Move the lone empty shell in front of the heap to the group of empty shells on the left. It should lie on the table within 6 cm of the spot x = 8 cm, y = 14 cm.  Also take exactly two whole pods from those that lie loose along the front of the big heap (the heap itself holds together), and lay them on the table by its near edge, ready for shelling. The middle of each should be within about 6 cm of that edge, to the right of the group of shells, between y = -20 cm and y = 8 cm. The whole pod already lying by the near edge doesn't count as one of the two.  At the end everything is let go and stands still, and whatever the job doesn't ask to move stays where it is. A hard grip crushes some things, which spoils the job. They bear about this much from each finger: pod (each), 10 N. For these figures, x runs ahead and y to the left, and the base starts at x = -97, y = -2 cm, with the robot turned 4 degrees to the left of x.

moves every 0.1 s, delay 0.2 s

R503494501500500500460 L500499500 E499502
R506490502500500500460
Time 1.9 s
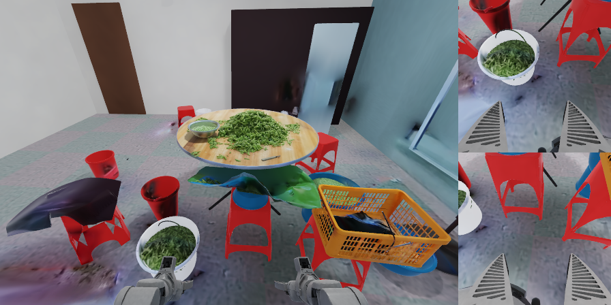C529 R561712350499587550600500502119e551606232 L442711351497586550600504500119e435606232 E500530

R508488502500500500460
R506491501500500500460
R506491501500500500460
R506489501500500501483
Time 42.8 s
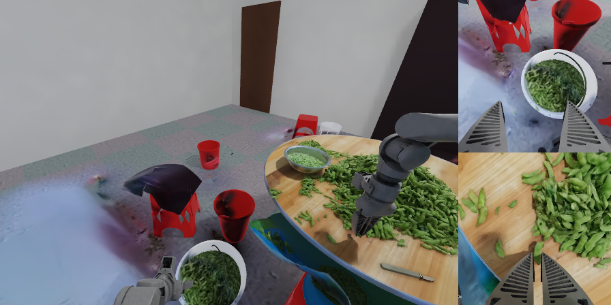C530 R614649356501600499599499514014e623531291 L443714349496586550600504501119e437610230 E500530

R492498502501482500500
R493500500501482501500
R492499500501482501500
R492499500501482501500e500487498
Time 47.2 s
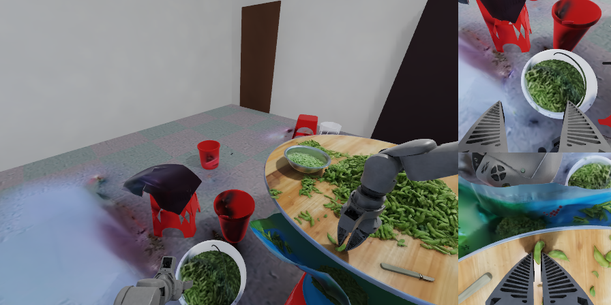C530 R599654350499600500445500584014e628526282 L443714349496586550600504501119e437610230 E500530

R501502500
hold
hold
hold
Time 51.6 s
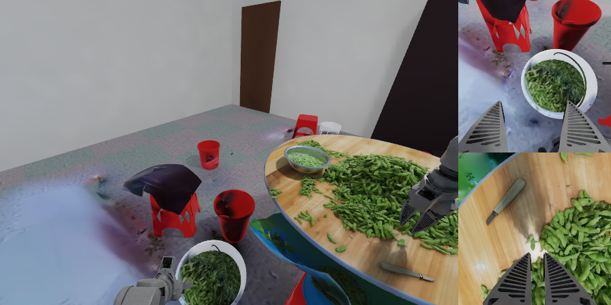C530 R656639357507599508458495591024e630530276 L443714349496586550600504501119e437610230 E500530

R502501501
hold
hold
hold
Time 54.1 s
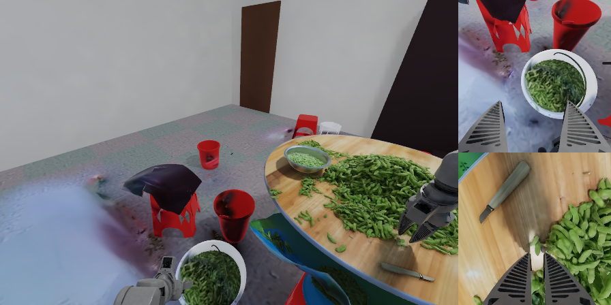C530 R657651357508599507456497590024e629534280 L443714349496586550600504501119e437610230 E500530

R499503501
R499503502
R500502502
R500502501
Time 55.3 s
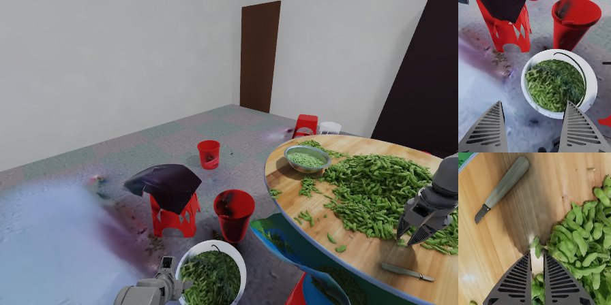C530 R657655357508599507456497590024e628535281 L443714349496586550600504501119e437610230 E500530

hold
hold
hold
hold
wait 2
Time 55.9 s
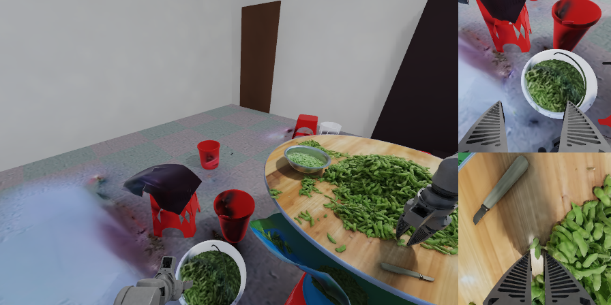C530 R657655357508599508457496590024e628535281 L443714349496586550600504501119e437610230 E500530

R500500500500500500486
R500500500500500500486
R500500500500500500495
hold
hold
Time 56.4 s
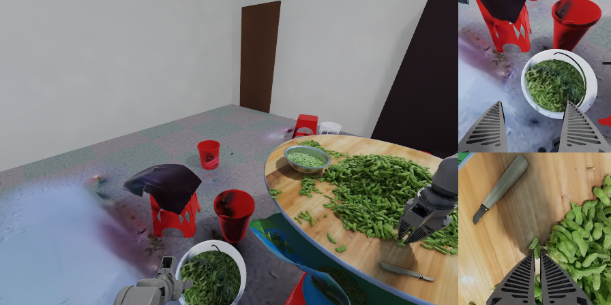C530 R657655357508599508457496590010e628535281 L443714349496586550600504501119e437610230 E500530

hold
R502496501
R503492501
R502488501
R501485501
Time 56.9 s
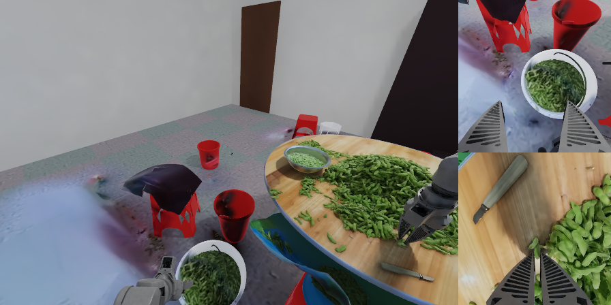C530 R658654358508599507457497590011e628535281 L443714349496586550600504501119e437610230 E500530

R500484500
R499489500
R500495499
R500499497
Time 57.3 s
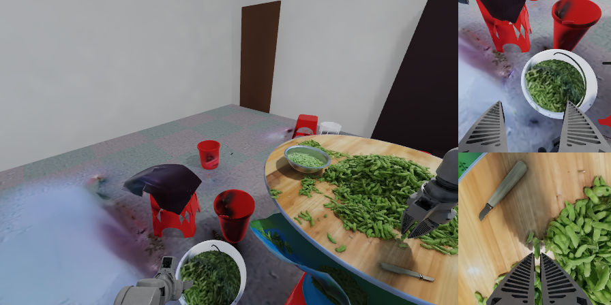C530 R658648359508599508458496591011e629533280 L443714349496586550600504501119e437610230 E500530

R500501497
R501501497
R501501497
R501501498
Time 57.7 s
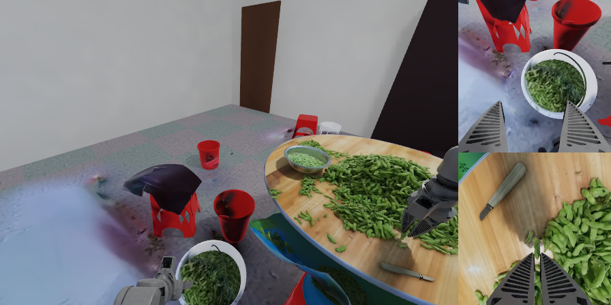C530 R658648359507599508458496590011e629533280 L443714349496586550600504501119e437610230 E500530

R501501498
hold
hold
hold
hold
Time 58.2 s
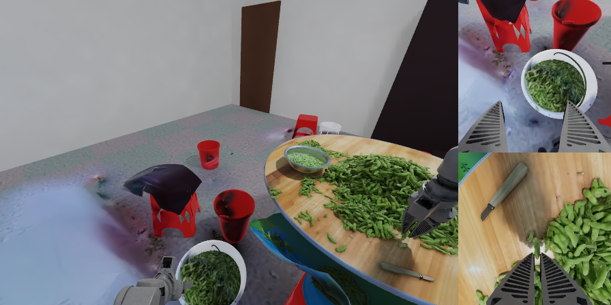C530 R658648358508599508457496590011e629533280 L443714349496586550600504501119e437610230 E500530

R494500498
R488500497
R490498500
R490498500500500501500
R489499498
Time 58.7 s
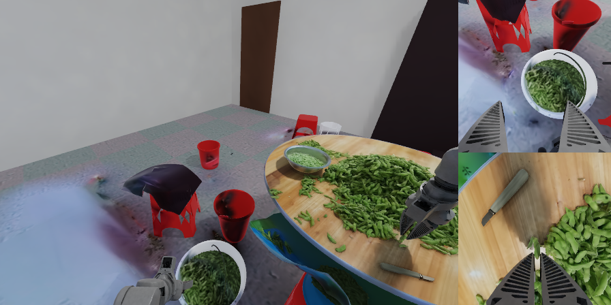C530 R655648357507599507457496590011e630532278 L443714349496586550600504501119e437610230 E500530

R491499498
R490498499500500500500
R488498498
R490498499500500501500
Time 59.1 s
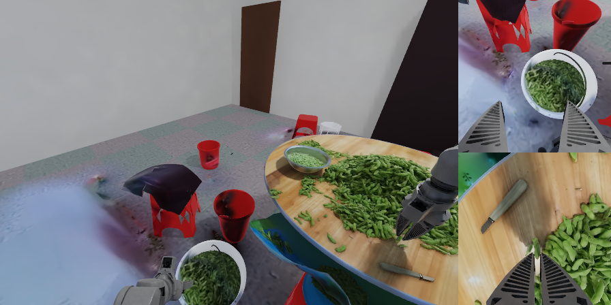C530 R650648356506600507456497590011e630531276 L443714349496586550600504501119e437610230 E500530

R490498500e500495499
R487499498499499501500
R488496504
R489497502
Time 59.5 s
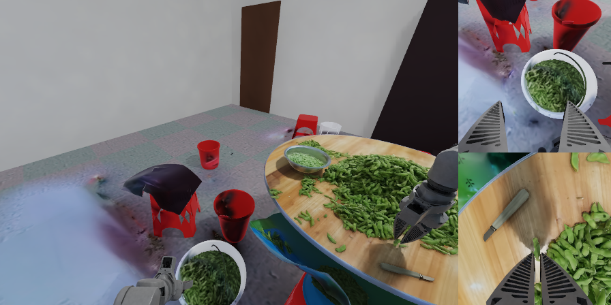C530 R646649354505600505455498589011e631530274 L443714349496586550600504501119e437610230 E500530

R486498499
R489499499
R490499499500500501500
R489499498
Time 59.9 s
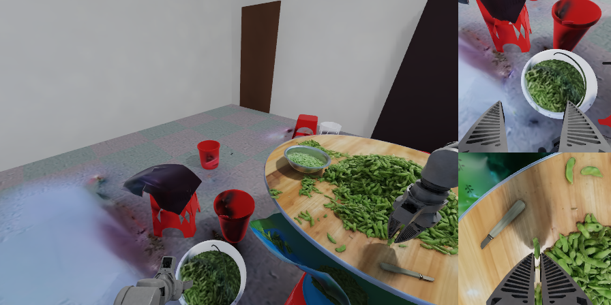C530 R642648353505600505455497589011e631530273 L443714349496586550600504501119e437610230 E500530

R491499498
R490499499499500500500
R488499498
R489499498
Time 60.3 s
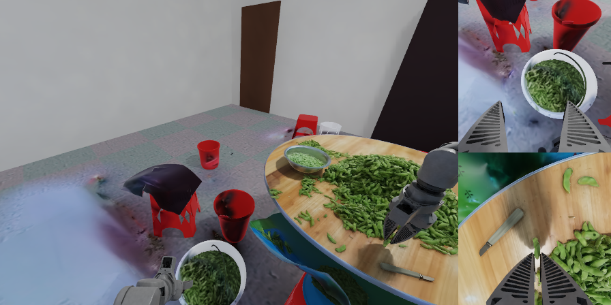C530 R637648352504600504454498589011e632530272 L443714349496586550600504501119e437610230 E500530

R489498498
R488499498500500501500
R490499499
R490499498
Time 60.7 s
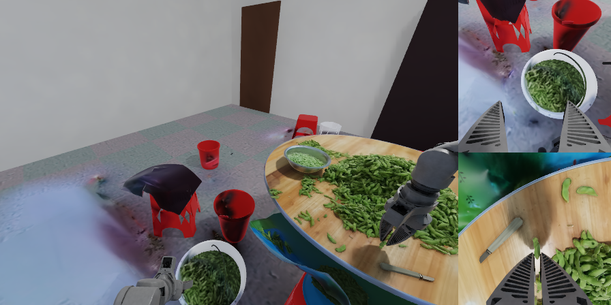C530 R633648351503600504454498589011e632529271 L443714349496586550600504501119e437610230 E500530

R488499498499500501500
R490499499
R489499498
R486499498
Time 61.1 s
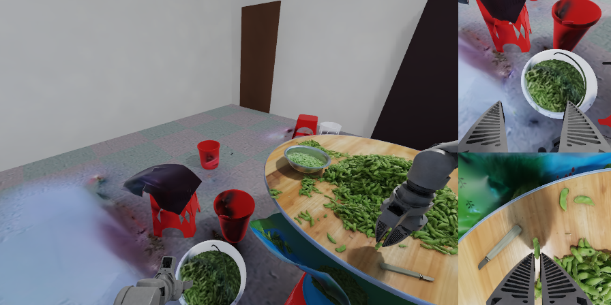C530 R628648350502600503453499588011e632529270 L443714349496586550600504501119e437610230 E500530

R490499499
R490499498499500501500
R488500497
R489500498
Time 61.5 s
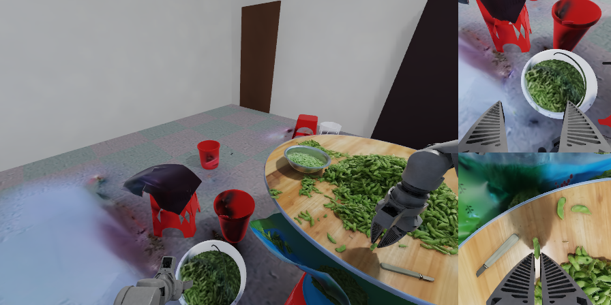C530 R624648349502600502453499588011e632529270 L443714349496586550600504501119e437610230 E500530

R488500498
R486500497499500501500
R489499498
R490499498
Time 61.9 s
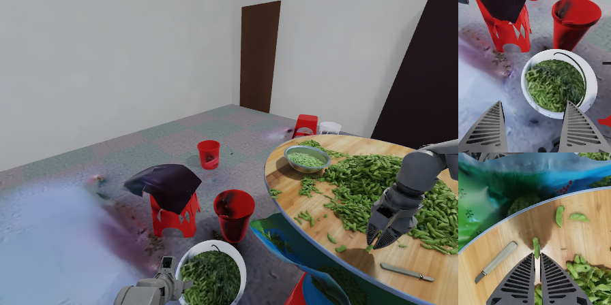C530 R620649348501600502453499588011e632529270 L443714349496586550600504501119e437610230 E500530

R488500497
R489500498
R490500498
R491501498
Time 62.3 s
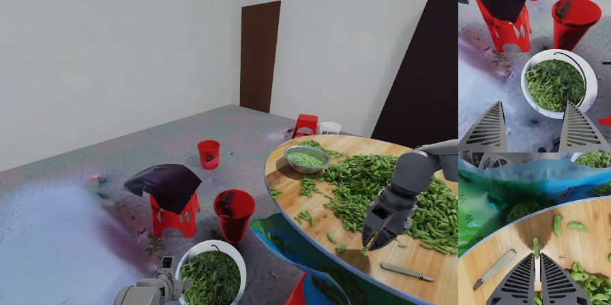C530 R615649346501600501452499588011e632529270 L443714349496586550600504501119e437610230 E500530

R491501498
R492501498
R493501498
R493502498
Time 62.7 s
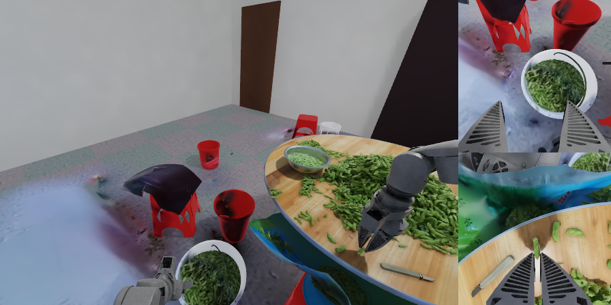C530 R612650345501600501452499588011e632529270 L443714349496586550600504501119e437610230 E500530

R494502499
R495502499
R495502498
R494502498
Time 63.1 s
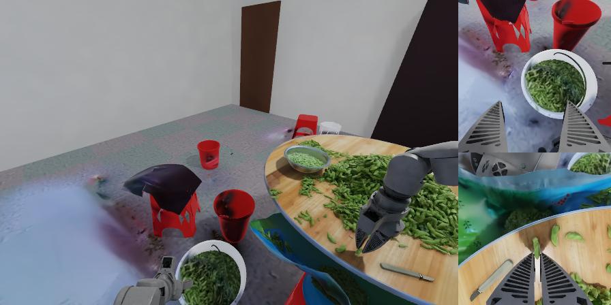C530 R610650345501600501452499588011e632529271 L443714349496586550600504501119e437610230 E500530

R495502499
R497502499
R498503499
R498503500
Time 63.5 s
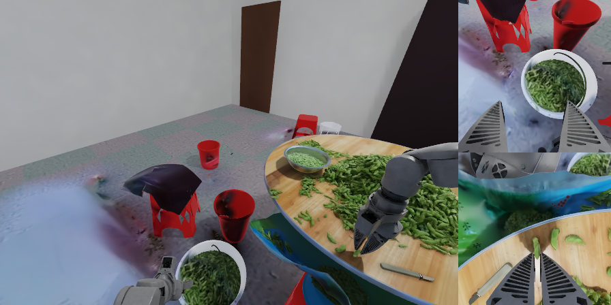C530 R609651345501600501452499588011e632529271 L443714349496586550600504501119e437610230 E500530

R498502500
R498502500
R498502501
R498502501
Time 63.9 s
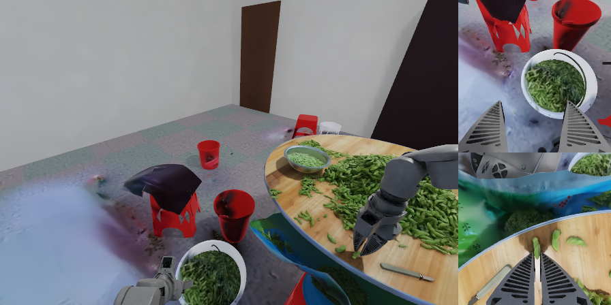C530 R608652344501600501452500588011e632529271 L443714349496586550600504501119e437610230 E500530

R498502501
R498502501
R498502501
R498502501
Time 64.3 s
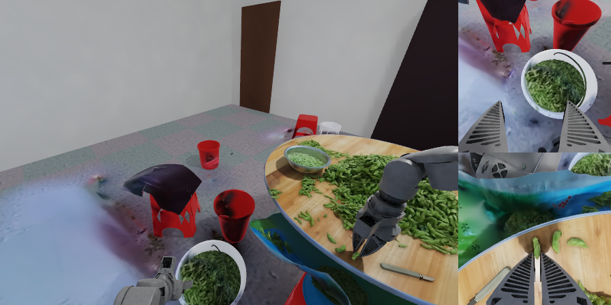C530 R608653344501600501452500588011e632529272 L443714349496586550600504501119e437610230 E500530

R498502501
hold
hold
R499499502
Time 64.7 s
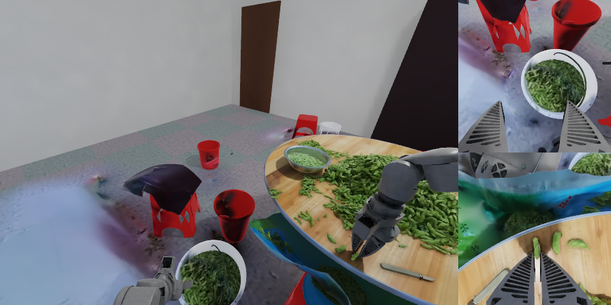C530 R608654344501600501452500588011e632529272 L443714349496586550600504501119e437610230 E500530

R499499502
hold
hold
hold
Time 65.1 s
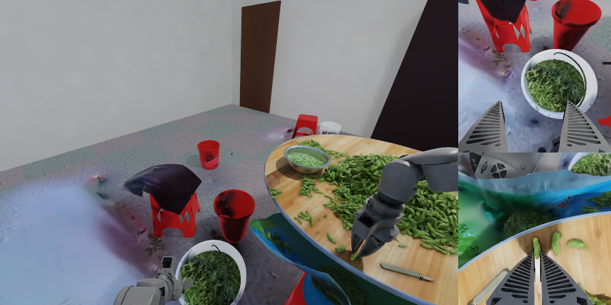C530 R607654344501600501452500588011e632529272 L443714349496586550600504501119e437610230 E500530

R500500500499499500514
R500500500499499500514
R500500499500500500508
hold
hold
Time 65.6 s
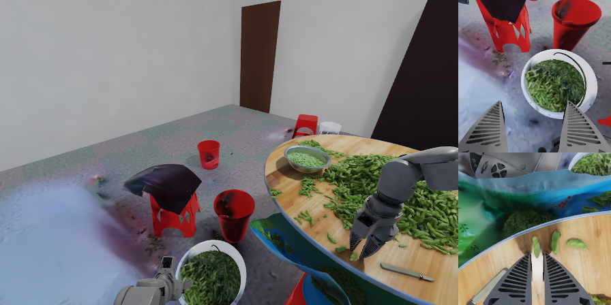C530 R607654344500600500452500588024e631529273 L443714349496586550600504501119e437610230 E500530

hold
hold
R501495500
R501490500
R500486501
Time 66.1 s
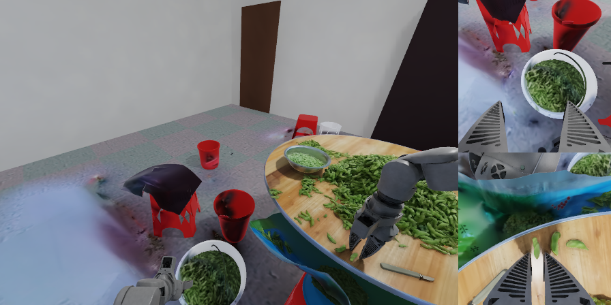C530 R607654344501600500453500588024e632529272 L443714349496586550600504501119e437610230 E500530

R499485501
R498485501
R498485500
R499484500
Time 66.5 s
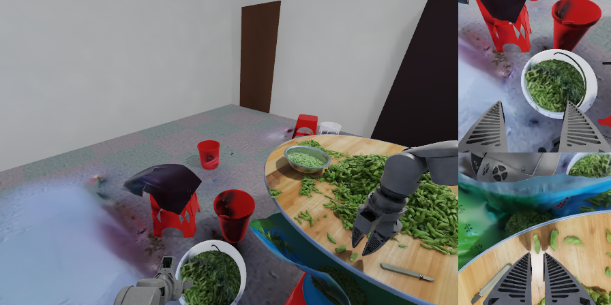C530 R608648344501600500453500588024e632528270 L443714349496586550600504501119e437610230 E500530

R499484501
R498486501
R498493501e500494500
R499498501e500494502
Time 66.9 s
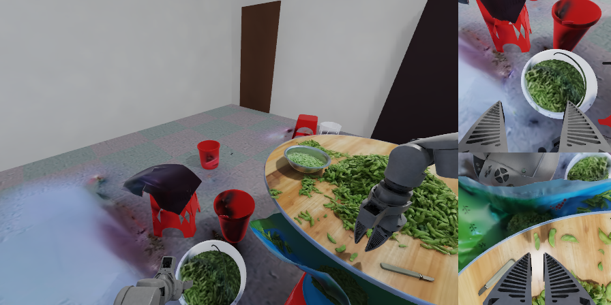C530 R608642344501600500453500588024e632527269 L443714349496586550600504501119e437610230 E500530

R498497502
R498499501
hold
hold
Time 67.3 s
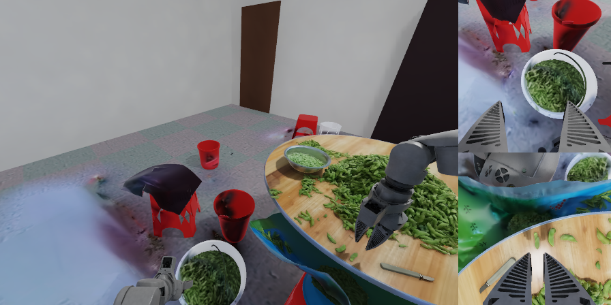C530 R608642344501600501453500588024e632526269 L443714349496586550600504501119e437610230 E500530

hold
hold
hold
hold
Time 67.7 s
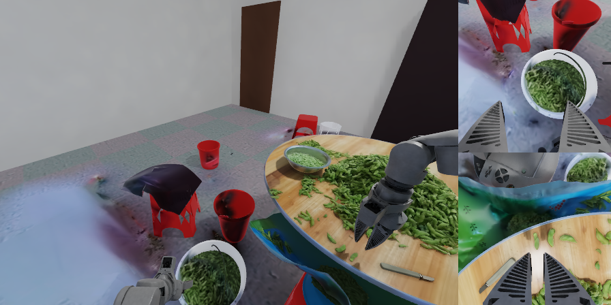C530 R607642344501600501453500588024e632526269 L443714349496586550600504501119e437610230 E500530

hold
hold
hold
hold
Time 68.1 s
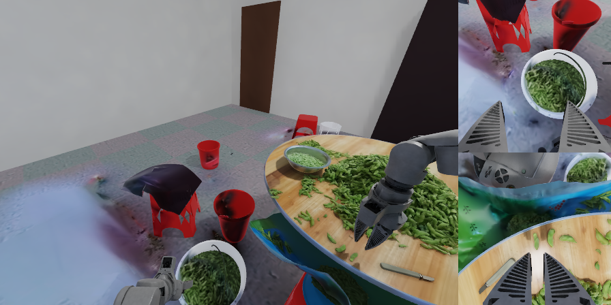C530 R607642344501600501453500588024e632526269 L443714349496586550600504501119e437610230 E500530

hold
hold
hold
hold
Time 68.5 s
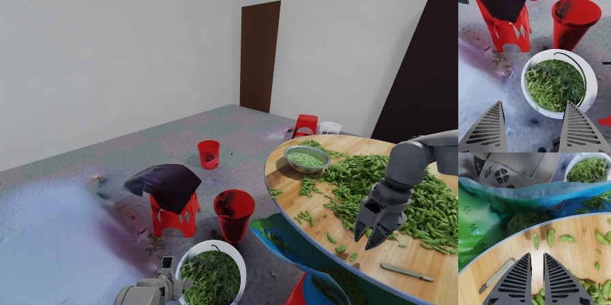C530 R607642344501600501453500588024e632526269 L443714349496586550600504501119e437610230 E500530

done
